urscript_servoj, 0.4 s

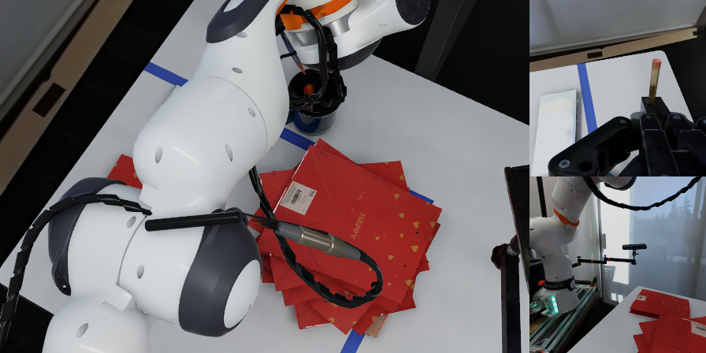R joints -5 37 -19 -80 62 116 76, 782 -105 282, 43 57 -70, 81 -58 3, 7. Camera 50 -183 1251, 40 5 -91, 12 -99 0
servoj([-0.0841, 0.6454, -0.3264, -1.3909, 1.0883, 2.0199, 1.3346])
rq_move(234)

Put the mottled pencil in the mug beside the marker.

servoj([-0.1379, 0.7643, -0.2960, -1.2649, 1.1351, 1.9924, 1.3459])
rq_move(255)
